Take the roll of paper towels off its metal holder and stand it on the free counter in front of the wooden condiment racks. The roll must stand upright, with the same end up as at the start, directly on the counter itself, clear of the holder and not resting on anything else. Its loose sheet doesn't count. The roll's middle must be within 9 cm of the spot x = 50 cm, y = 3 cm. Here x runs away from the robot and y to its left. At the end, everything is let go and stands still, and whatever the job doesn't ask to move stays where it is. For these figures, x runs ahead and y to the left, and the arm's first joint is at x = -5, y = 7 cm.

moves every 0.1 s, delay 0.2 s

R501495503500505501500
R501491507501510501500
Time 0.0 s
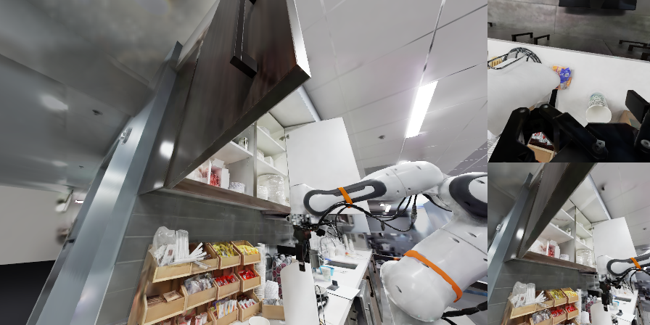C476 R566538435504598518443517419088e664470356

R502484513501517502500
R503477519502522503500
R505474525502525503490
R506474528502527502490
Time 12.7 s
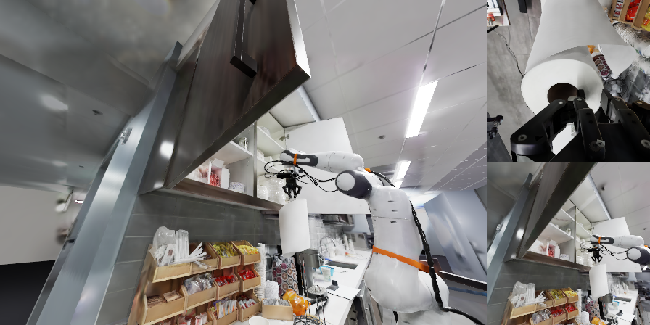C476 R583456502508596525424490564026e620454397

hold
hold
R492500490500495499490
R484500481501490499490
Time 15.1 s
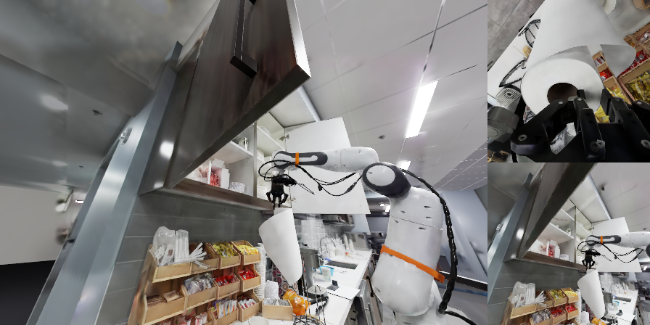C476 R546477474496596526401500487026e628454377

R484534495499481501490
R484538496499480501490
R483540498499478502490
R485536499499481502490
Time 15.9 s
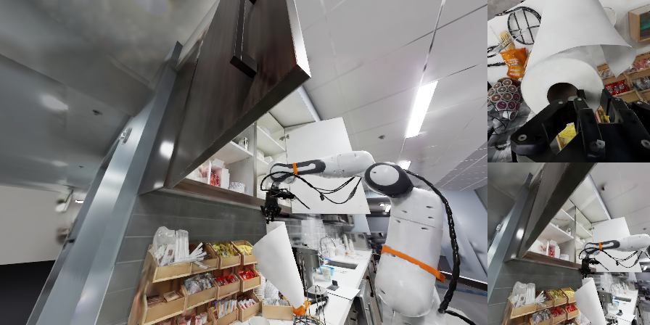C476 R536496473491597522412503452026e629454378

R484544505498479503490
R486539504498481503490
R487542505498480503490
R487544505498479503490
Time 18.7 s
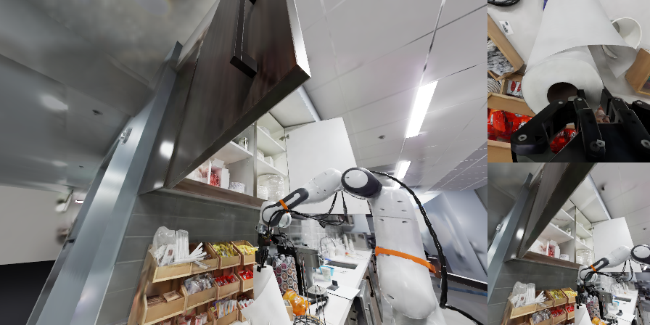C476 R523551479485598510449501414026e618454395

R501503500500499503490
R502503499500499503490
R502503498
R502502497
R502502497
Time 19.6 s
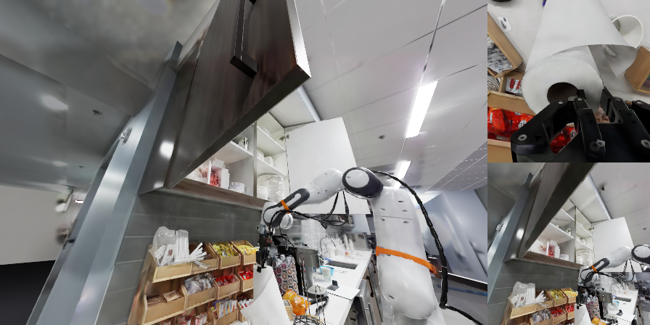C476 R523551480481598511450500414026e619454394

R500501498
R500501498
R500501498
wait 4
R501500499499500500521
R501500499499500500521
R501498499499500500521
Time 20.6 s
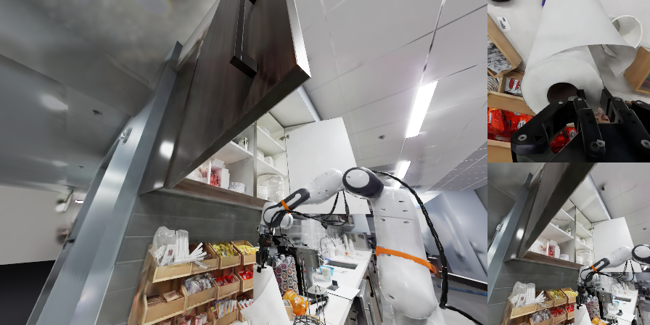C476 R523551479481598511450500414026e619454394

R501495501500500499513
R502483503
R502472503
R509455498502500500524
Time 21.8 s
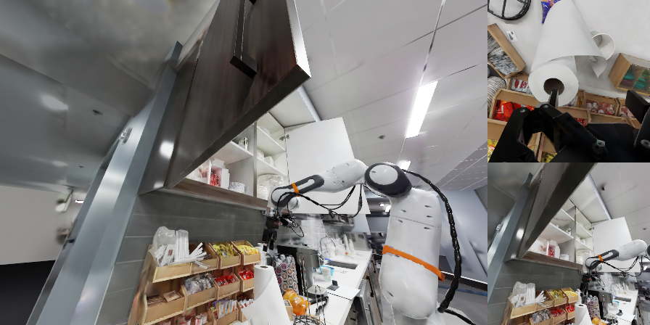C476 R534526468481598509450498413088e632454380

R502494507
R501495507
R501495507
R501495507
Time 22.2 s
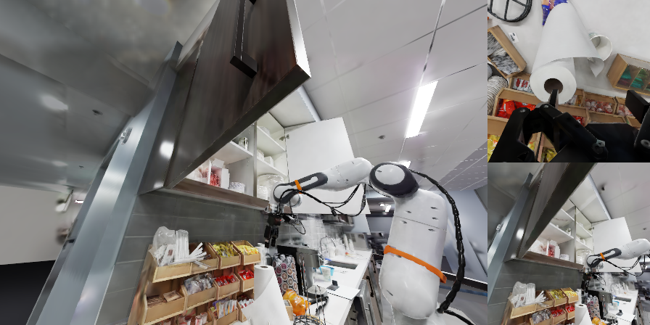C476 R534525468481598509450498413088e634454378

R500495506
R500495505
R499497504
R500499503
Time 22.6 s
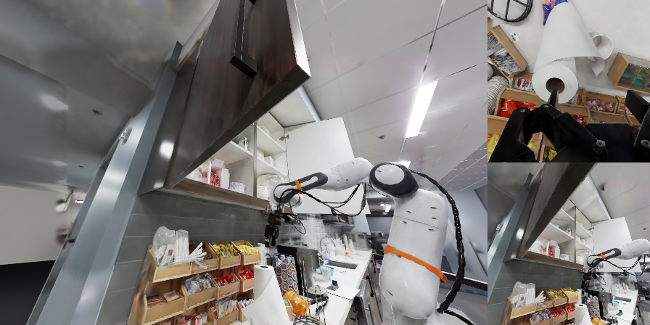C476 R535524469480598510449498414088e634454379

R501500502
R501501502
R501501501
hold
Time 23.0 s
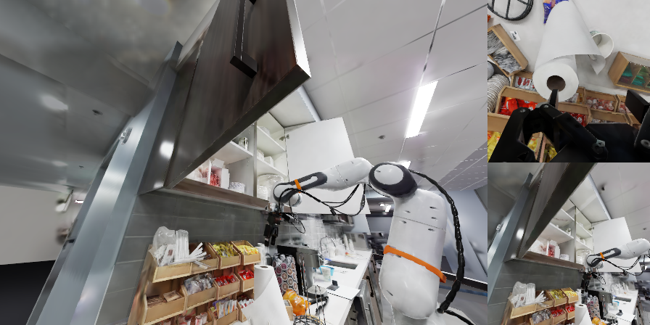C476 R534524469481598510450499414088e634454379

hold
hold
hold
hold
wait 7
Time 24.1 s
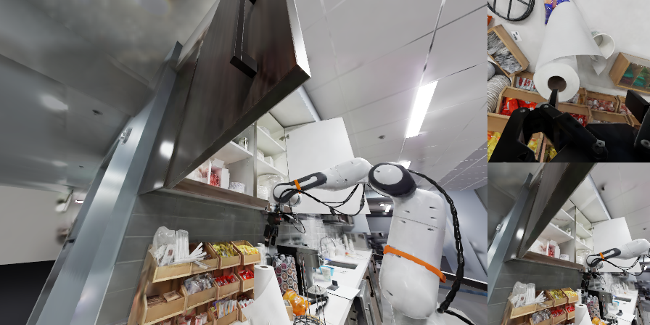C476 R534524469481598510449499414088e633454379

hold
hold
hold
hold
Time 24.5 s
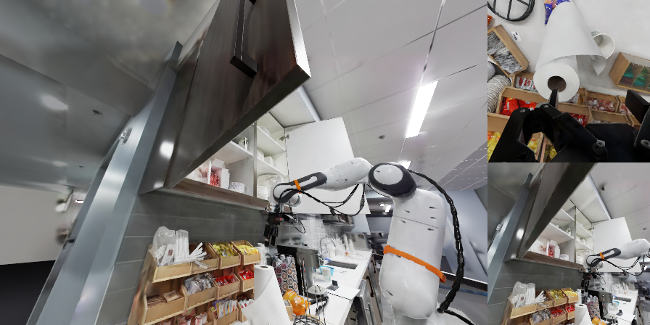C476 R534524469481598510449499414088e633454379

done
